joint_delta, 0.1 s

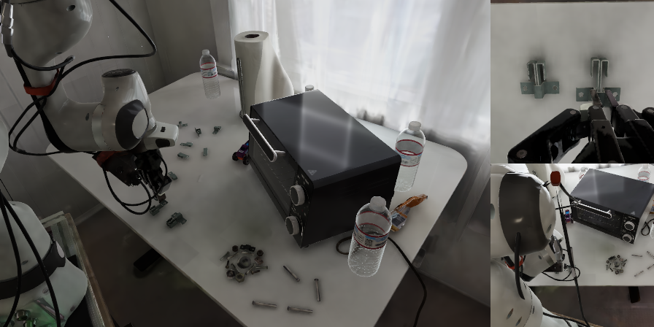R joints -13 6 34 -166 -33 171 37, 280 157 44, -1 -1 -100, -28 96 -1, 11. Camera 190 -541 647, 35 70 -62, 86 -51 -9

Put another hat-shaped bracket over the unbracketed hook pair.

R518512474502460512522490
